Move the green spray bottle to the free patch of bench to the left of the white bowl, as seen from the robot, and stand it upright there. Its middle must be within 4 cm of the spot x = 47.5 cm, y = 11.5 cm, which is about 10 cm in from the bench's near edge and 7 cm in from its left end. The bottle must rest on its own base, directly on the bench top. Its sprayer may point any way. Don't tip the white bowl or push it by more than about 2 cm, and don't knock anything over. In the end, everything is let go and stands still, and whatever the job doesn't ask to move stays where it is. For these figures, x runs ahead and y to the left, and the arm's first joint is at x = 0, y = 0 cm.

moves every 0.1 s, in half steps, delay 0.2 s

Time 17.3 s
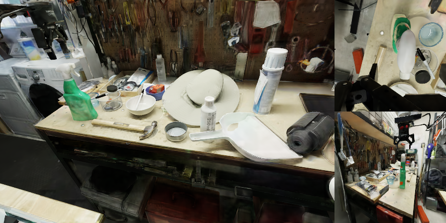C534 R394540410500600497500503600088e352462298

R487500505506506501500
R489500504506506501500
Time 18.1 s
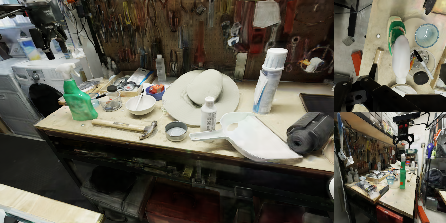C534 R392540411500600499503501600088e351462298

hold
hold
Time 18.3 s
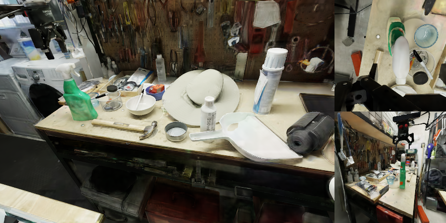C534 R391540411500600500504500600088e351462298

hold
hold
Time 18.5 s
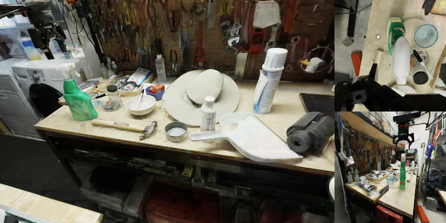C534 R391540411500600500504500600088e351462297

R503522496
R506542493
R506558491
R506566491500502500500
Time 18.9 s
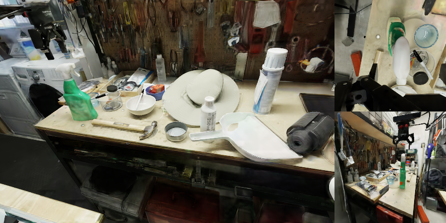C534 R391543411500600500504500600088e351462297

R506560493
R507554495
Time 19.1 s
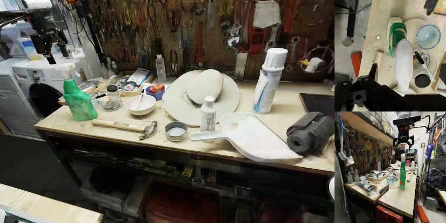C534 R391547410500600500504500600088e351462297

R507542497
R508534500
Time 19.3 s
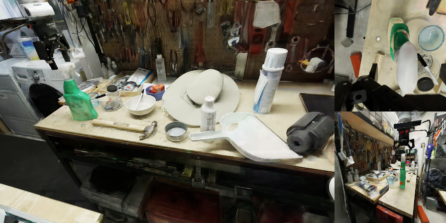C534 R391551409500600500504500600088e351462297

R508520502500500502460
R507512504500500502460
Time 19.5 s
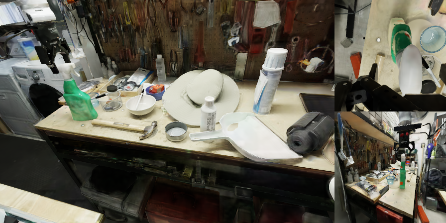C534 R391554409500600500504500600086e351462297

R507506504500500502460
R509504504500500502460
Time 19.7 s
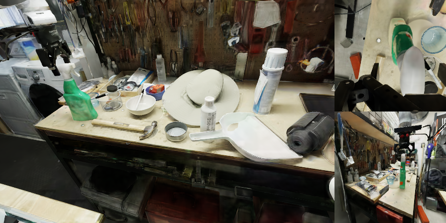C534 R391555409500600500504500600074e351462298

R509504504498500502460
R509504504498500502460
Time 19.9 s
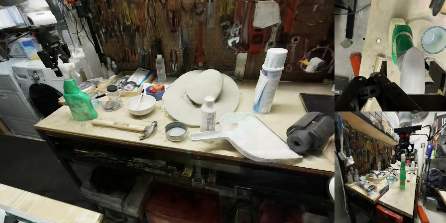C534 R391555409500600501504499600053e351462298

R509502504498500500460
R508504502498500500467
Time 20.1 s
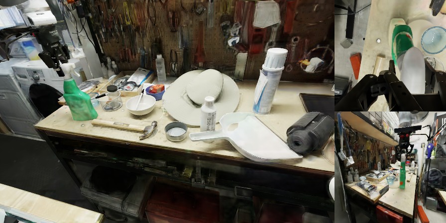C534 R391554409500600501505499600031e351462298

R506506499498500502472
R506506499498500502472
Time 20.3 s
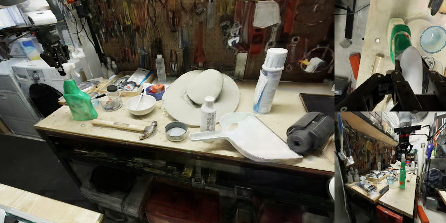C534 R391554409500600501505499600027e351462298

R506506499498500502473
R506506499
